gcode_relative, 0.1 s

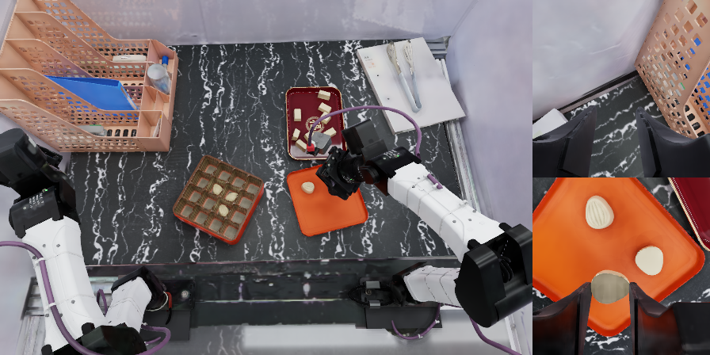R 261 -151 78, 22 41 -89, 83 -55 -5, 35. L 259 518 245, 47 78 -42, 88 -46 13, 40. Camera -10 23 894, 34 0 -94, -1 -100 -1

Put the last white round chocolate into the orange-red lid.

T1 G91 G1 X-8.1 Y1.0 Z-6.8 A0.0 B-0.1 C0.3 S22.6
T2 G91 G1 X0.0 Y0.0 Z0.0 A0.0 B0.0 C0.0 S40.2
